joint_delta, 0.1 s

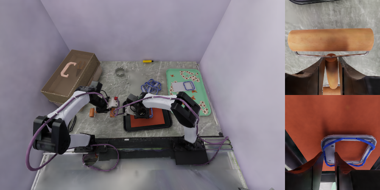R joints 57 113 74 -52 0 -34, 192 -45 28, 0 0 -100, 100 2 0, 22. L joints -11 77 51 -58 25 75, 215 221 94, 1 -45 -89, -100 -4 1, 23. Camera -120 9 862, 50 -3 -86, -2 -100 2

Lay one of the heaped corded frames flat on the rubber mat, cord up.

R499511496508499498478 L500500500500500500477
